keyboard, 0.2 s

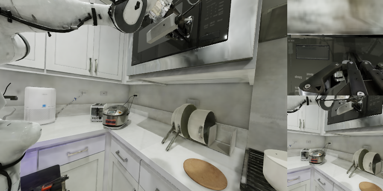R 184 -256 459, 80 26 54, -56 0 83, 0. Camera 380, 0 3 100, 100 -7 0

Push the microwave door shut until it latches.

> d4 w3 x1
